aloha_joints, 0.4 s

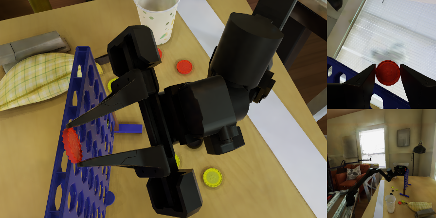R joints 16 142 93 76 25 -39, 630 103 269, 89 -19 41, -37 -83 42, 29. Camera 645 225 532, -30 -34 -89, -75 67 0
[0.278, 2.479, 1.622, 1.325, 0.442, -0.685, 0.34]

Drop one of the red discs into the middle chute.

[0.268, 2.587, 1.741, 1.419, 0.445, -0.767, 0.29]
